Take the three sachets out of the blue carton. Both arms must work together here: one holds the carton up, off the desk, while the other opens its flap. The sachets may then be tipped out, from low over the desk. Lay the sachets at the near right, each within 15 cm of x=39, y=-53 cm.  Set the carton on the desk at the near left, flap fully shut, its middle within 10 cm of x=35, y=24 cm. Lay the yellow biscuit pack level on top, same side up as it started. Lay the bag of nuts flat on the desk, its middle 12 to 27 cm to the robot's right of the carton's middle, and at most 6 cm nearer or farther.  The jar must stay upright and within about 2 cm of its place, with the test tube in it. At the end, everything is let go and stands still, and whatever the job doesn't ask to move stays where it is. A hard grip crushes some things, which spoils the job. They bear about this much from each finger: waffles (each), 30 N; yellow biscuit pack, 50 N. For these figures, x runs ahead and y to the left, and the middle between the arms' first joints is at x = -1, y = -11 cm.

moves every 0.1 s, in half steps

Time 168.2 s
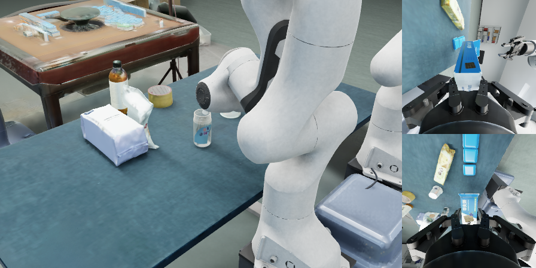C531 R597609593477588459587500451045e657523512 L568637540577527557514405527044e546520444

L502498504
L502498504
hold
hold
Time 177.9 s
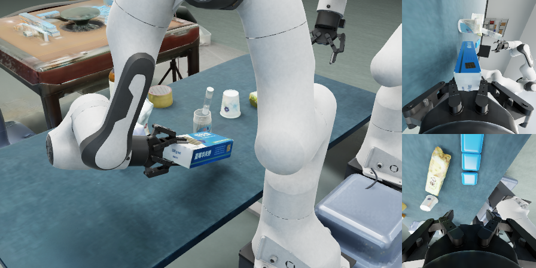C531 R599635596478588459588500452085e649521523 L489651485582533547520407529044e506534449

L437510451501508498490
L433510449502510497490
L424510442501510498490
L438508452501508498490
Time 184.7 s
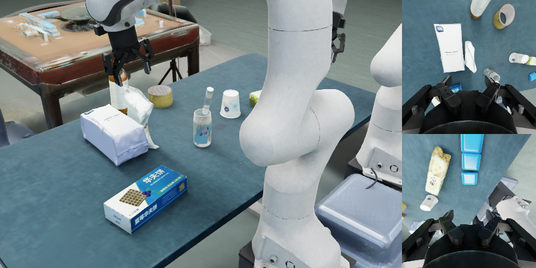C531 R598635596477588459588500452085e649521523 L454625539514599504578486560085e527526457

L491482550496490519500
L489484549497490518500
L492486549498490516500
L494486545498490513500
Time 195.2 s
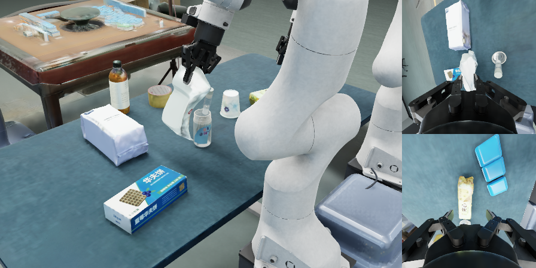C531 R578652622476596487550501414085e628522541 L496622527464589473571545554026e548520437

R471526533502510494500 L552522432483500520490
R482518521 L550526428484500523490
R487510515 L556532420480500527490
R488506513 L545524434485500521490
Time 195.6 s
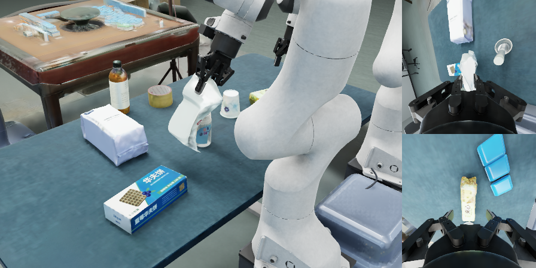C531 R576654624477597488547501412085e625523543 L503627520456583467566555550026e551520435

R487506511 L547528435482500521490
R490506510 L545530434481500523490
R492506507 L552536429477500528490
R499506504 L540530442481500523490
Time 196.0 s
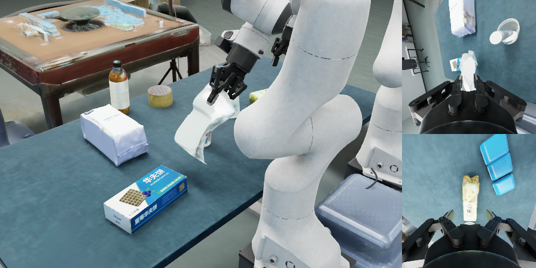C531 R575655625477597488548501412085e624524544 L511632512447576462561565546026e553520436

R503502502 L539542454480502525490
R504500501 L537554463478500526490
R503498500 L539564467476500530490
R501496498 L524574495478500524490
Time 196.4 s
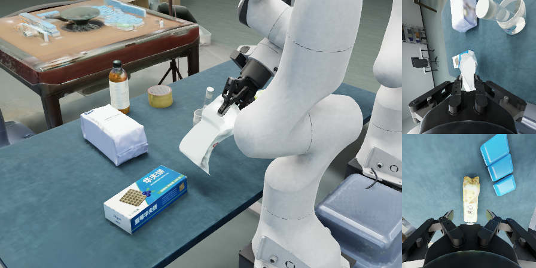C531 R575655626478597488547500412085e623524545 L517639508439566457553575540026e552520443

R500496497 L506576526481500519490
R501496496 L488572551485498514490
R501498496 L486550547487496511490
R501498496 L485558541487494508490
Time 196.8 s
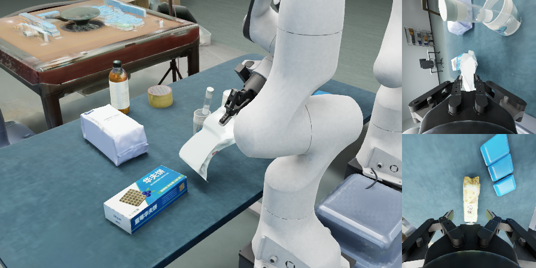C531 R575655626478597488547501412085e623524545 L518649513434561456549579536026e549524459

R501498496 L484568535488494506490
R501498496 L486566522491494506490
R501498496 L487562511492496504490
R501498496 L493542502493496502540
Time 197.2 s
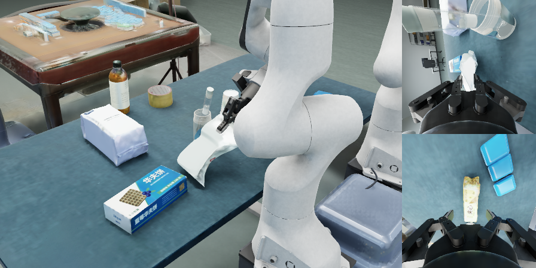C531 R575655626478597488547501412085e623524545 L516658517434559454547581535026e546528470

R501498496 L494524501494498501540
R501498496 L496510499496498502540
R501498496 L496504499497498500540
R501496496 L495504496496498502540
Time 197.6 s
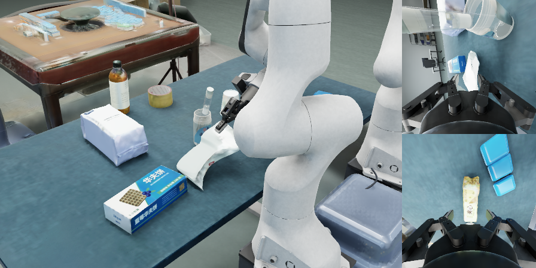C531 R575655626478597488547500412085e623524545 L516659518434558453547581535051e545529472

R500496497 L495504494496498502534
L495504494496498502526
L496504495496498502517
L498502496497498500509
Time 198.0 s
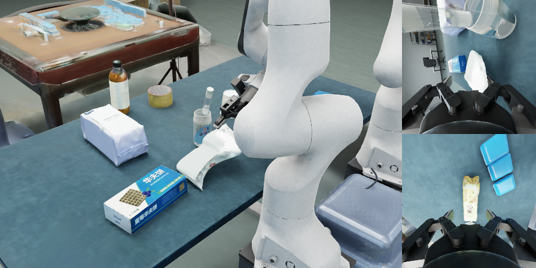C531 R575655626477597488548500412085e623524545 L516660517434558452547582534084e545530473

hold
hold
hold
L503496500
hold
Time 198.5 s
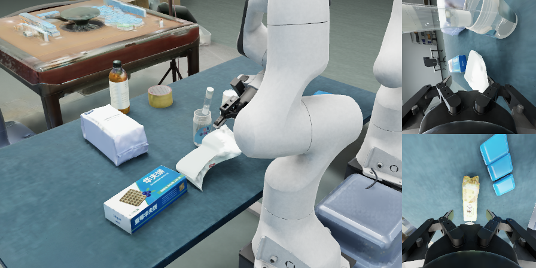C531 R575655625477597488548500412085e623524544 L515660517434557451546582534085e545530474

hold
hold
L511514505
L521528513
